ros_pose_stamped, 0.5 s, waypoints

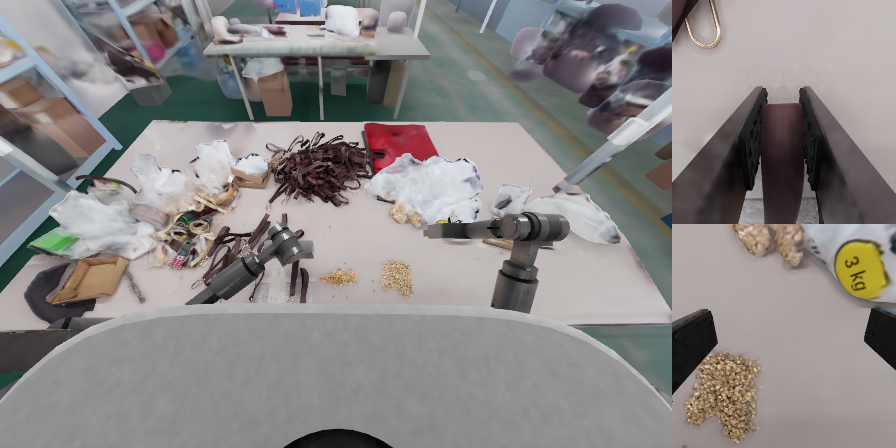R 481 -376 202, 50 1 -86, 1 -100 -1, 94. L 456 159 37, 21 0 -98, 1 -100 0, 18. Base. Head 0 55. Camera 64 3 846, 58 -1 -82, 1 -100 1
right_pose: {position: {x: 0.4812, y: -0.3764, z: 0.2024}, orientation: {x: -0.966, y: -0.002, z: -0.260, w: 0.004}}
right_gripper: {position: 0.0936}
left_pose: {position: {x: 0.4563, y: 0.1589, z: 0.0371}, orientation: {x: -0.994, y: -0.004, z: -0.107, w: 0.001}}
left_gripper: {position: 0.0179}
base: {forward: 0.0000, left: 0.0000, turn_left: 0.000}
head: {pan: 0.000, tilt: 0.959}

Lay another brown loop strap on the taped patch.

right_pose: {position: {x: 0.4810, y: -0.3764, z: 0.2023}, orientation: {x: -0.966, y: -0.001, z: -0.260, w: 0.005}}
left_pose: {position: {x: 0.4564, y: 0.1569, z: 0.0267}, orientation: {x: -0.994, y: -0.004, z: -0.107, w: 0.000}}
left_gripper: {position: 0.0324}
